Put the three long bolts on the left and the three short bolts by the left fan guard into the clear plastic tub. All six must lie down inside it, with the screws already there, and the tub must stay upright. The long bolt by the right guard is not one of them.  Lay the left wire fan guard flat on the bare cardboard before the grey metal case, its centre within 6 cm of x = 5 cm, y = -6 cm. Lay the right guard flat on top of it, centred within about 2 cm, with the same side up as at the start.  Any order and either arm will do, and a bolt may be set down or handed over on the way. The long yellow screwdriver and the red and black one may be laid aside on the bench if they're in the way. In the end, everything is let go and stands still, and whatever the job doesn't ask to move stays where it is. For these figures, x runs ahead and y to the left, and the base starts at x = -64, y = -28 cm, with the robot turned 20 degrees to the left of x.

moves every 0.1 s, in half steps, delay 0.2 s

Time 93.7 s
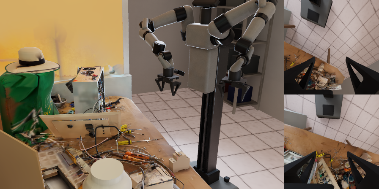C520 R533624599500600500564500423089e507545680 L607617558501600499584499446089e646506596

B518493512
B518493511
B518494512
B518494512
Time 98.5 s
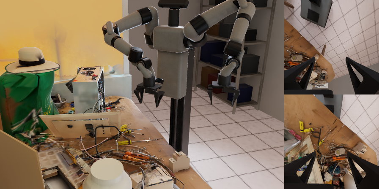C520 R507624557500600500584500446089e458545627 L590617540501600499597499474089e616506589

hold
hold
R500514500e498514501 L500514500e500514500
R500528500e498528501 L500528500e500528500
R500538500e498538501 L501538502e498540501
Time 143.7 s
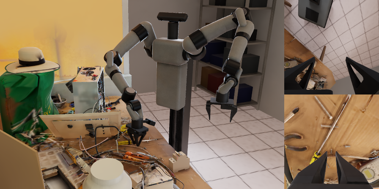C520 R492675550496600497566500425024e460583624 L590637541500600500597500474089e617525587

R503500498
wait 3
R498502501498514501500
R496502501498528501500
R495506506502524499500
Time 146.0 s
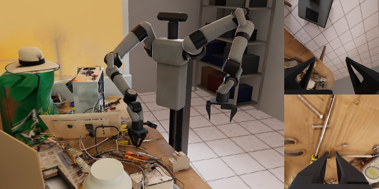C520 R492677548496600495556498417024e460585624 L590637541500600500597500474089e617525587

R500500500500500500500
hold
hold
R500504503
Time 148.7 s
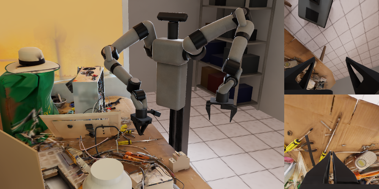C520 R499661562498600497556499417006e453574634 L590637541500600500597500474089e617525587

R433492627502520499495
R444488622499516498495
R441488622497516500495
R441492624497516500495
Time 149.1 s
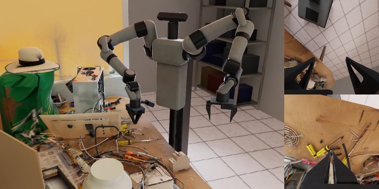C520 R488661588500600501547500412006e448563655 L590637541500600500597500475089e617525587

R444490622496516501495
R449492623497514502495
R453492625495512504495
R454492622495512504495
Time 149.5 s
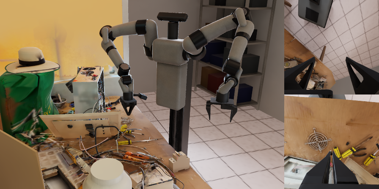C520 R478661615501600501538501407006e451552678 L590637541500600500597500475089e617525587

R453494625495512504495
R450492620494512505495
R449494623495512504495
R434494619496512505495
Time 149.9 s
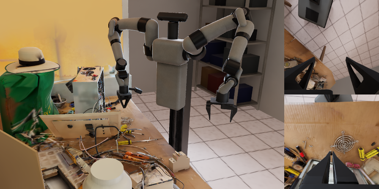C520 R471660641500600500532500405006e464543698 L590637541500600500597500475089e617525587

R429494618496510505495
R416490608496508505495
R409490603498508504495
R391488581496506505495e500490497
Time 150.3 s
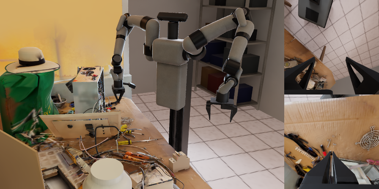C520 R457660669499600500525500403006e478539711 L590637541500600500597500475089e617525587

R383486567495504506495e477492482
R383494557498506507495
R386502548496510508495
R365500513491514514495
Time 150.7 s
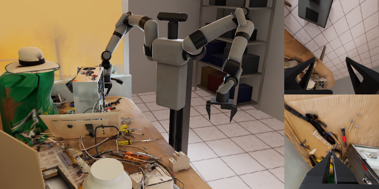C520 R436657683495600498520500402006e477538711 L590637541500600500597500474089e617525587

R360500493487516520495
R363504480487518522495
R365506474487520522495
R362506469485522524495
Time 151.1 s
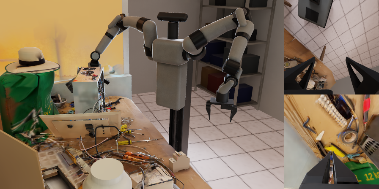C520 R408657686482598494508495400006e466542703 L590637541500600500597500474089e617525587

R363508468485520524495
R371514472487518522495
R376520471487518520495
R407534472491510512495
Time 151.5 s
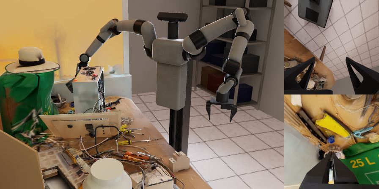C520 R380657682464593490493487401006e456550693 L590637541500600500597500474089e617525587

R436546475494504505495
R477538482
R496520488
R501504492
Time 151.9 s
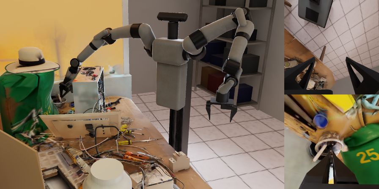C520 R365663679458590489487482402006e448561684 L590637541500600500597500474089e617525587

R500500493
R498498494
R498498494
R499500496
R499500496
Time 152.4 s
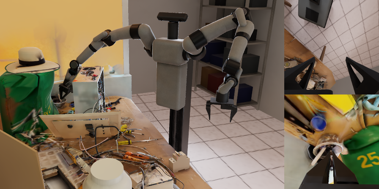C520 R365663679458590489488482402006e448562683 L590637541500600500597500474089e617525587

hold
hold
hold
hold
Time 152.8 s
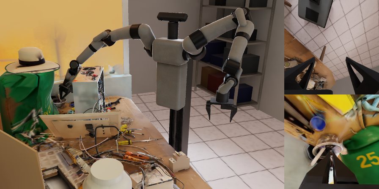C520 R365663679458590488488482402006e447563683 L590637541500600500597500474089e617525587

hold
R483514500
R466530501503498500495
R463548500
R475564494
R493550490501500494514
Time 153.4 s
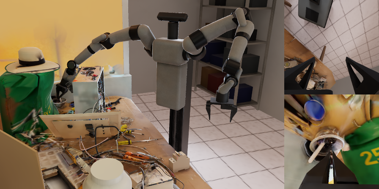C520 R357664680456589489489482402006e445569678 L590637541500600500597500474089e617525587

R510536500501500494512
R513522508502500496510
R505506504
hold
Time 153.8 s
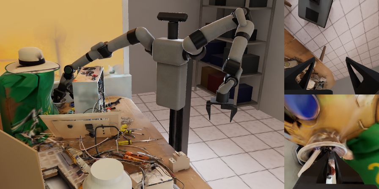C520 R356670678458590488490483402016e443579672 L590637541500600500597500475089e617525587

hold
R502476499
R507450500
R534428499
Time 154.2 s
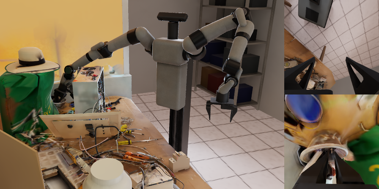C520 R359669679460591489489484402016e445572676 L590637541500600500597500475089e617525587

R564420505e543358600
R611444525504496492500e556370605
R629460539509490486500
R635478537513482480500
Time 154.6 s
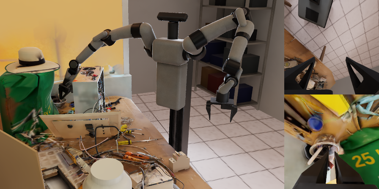C520 R375658678463592487493484402016e452555687 L590637541500600500597500475089e617525588

R638490524513478478500
R639492519513476478500
R643494521512478476500
R642496516513480478500
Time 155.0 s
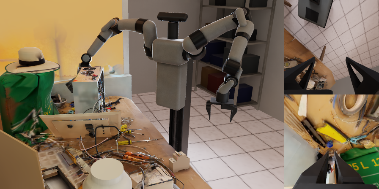C520 R400657682477597491506492401016e463544699 L590637541500600500597500475089e617525587

R640498507512480479500
R642502486510484483500
R639506476508488487500
R632510456506490491500
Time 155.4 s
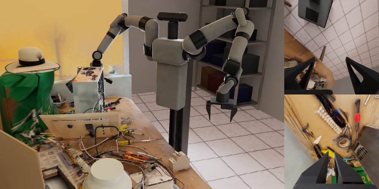C520 R428656682492600497520498402016e474539709 L590637541500600500597500475089e617525588

R620512443504494495500
R607510420500488497500
R601510405500480497500
R587510390502466499500
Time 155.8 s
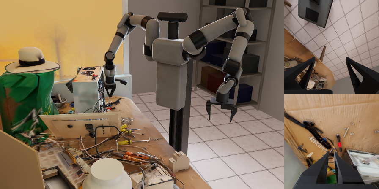C520 R452658670497600498527499404016e479539712 L590637541500600500597500475089e617525587

R579510379503454498500
R566510381505446496500
R553506383502442496500
R547504385502442496500e416538408
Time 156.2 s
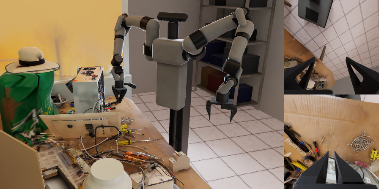C520 R466658647497600499553500415016e469541703 L590637541500600500597500475089e617525587

R549506391505442496500e424544402
R552512396506444495500
R552512399506442495500
R545508386500444497500
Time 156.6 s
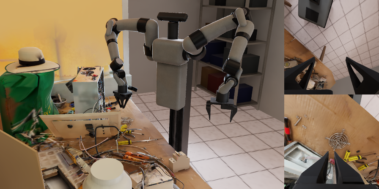C520 R473658623498600499582500442016e454548684 L590637541500600500597500475089e617525587

R552508389500444497500
R557510393500442497500
R558510387498442497500
R564510385495442496505
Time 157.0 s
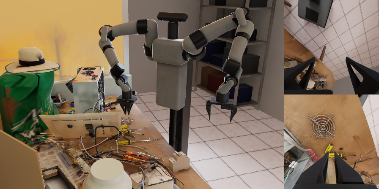C520 R480659600499600498597500477016e448556661 L590637541500600500597500475089e617525587

R568512387492442496505
R572512386490442497506
R572512386490444497500
R575514387492444496505
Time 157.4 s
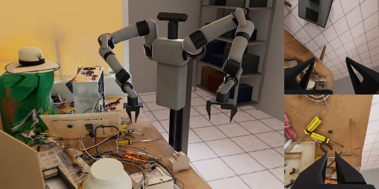C520 R491660573502600491598500521022e453566636 L590637541500600500597500475089e617525587

R576514388491446494500
R560538403492458496500
R543558418496468498500
R522570446499484498500
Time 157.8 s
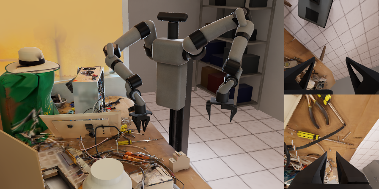C520 R501664550508599485586501551025e463575619 L590637541500600500597500475089e617525587

R512568469502492499500
R512544489e534506475
R507518500e519492486
R508498501
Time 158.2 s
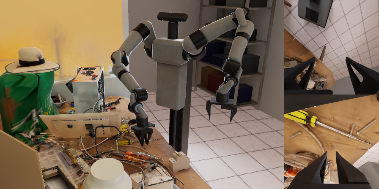C520 R501675544509599486584500555025e470580612 L590637541500600500597500475089e617525587

R506496498
R507502502
R507504502
R506502501
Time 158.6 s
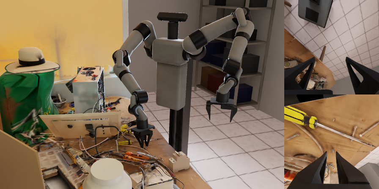C520 R502674544509599486583500556025e472579611 L590637541500600500597500475089e617525587

R504502502
R501504502
hold
hold
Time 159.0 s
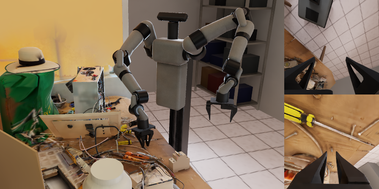C520 R503674544509599486583500556025e472579611 L590637541500600500597500475089e617525587

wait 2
R498504501500502500500
R500508500
R497510500500506500500
R498510501500506500500e506492495
R498510501e508490494
R495506496
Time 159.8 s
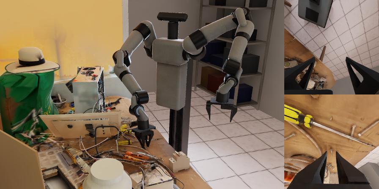C520 R504676545510599487584499554025e473579611 L590637541500600500597500475089e617525587

R497504492
R499504496
R498504497
R499508498
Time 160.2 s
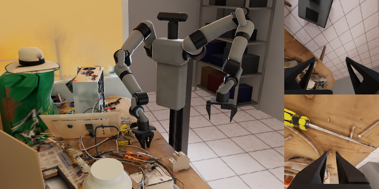C520 R503677545509599486584499553025e474579610 L590637541500600500597500475089e617525587

R499508498
R500500500
hold
hold
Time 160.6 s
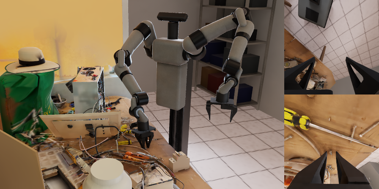C520 R503677544509599487585499553025e474579610 L590637541500600500597500475089e617525587

hold
R497502500500500500475
R499502498500500500475
R497502500500500500488
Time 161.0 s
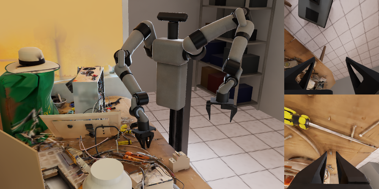C520 R503677544509599486584500554009e474579610 L590637541500600500597500475089e617525587

hold
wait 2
R500474500
R501446502500502500496
R496420538501512502496
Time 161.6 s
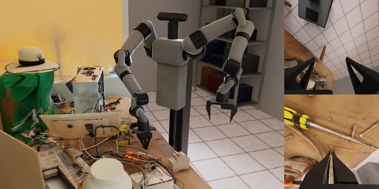C520 R504676545510599487584499554006e472577611 L590637541500600500597500475089e617525587

R489414573501518502496
R458450611510534503496
R426478615512550506496
R418494621514556505496
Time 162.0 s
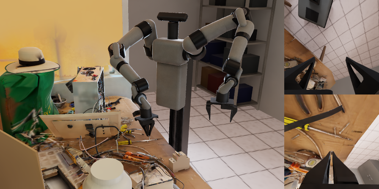C520 R503661560508599488592498539006e461568623 L590637541500600500597500475089e617525587

R425496623512556503496
R430494620511556504496
R431492619511556504496
R439492618510556503496
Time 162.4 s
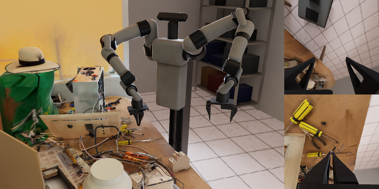C520 R491660582503600494600497507006e452560640 L590637541500600500597500475089e617525587

R441494619507556502496
R445496621506556501496
R450496620504558502496
R454496619502558503496
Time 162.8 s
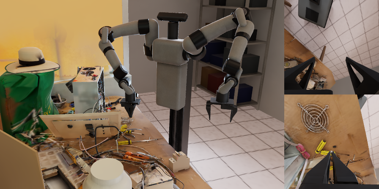C520 R481660605501600498595498470006e450552662 L590637541500600500597500475089e617525587

R459496618501558502496
R459496616500558503496
R461498612497558502496
R462498613497556502496
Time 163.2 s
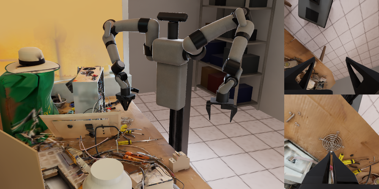C520 R474659629499600500576501435006e456545686 L590637541500600500597500475089e617525587

R459496616498556501496
R446494618497554502496
R437494622498552504496
R419494623500544503496
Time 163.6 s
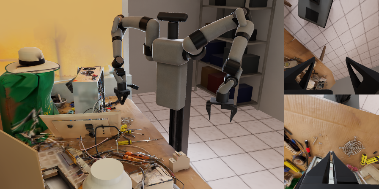C520 R464659655498600499543500410006e472540707 L590637541500600500597500475089e617525587

R415492613498534501496
R397490592500520503496e507488500
R389488575498512504496e480490483
R388498567498510504496
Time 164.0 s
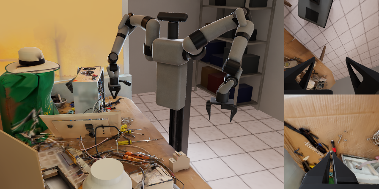C520 R448657673496600498524499403006e480539713 L590637541500600500597500474089e617525587

R390504560498512504496
R366500521492514513496
R362500499489516518496
R366506491487520520496
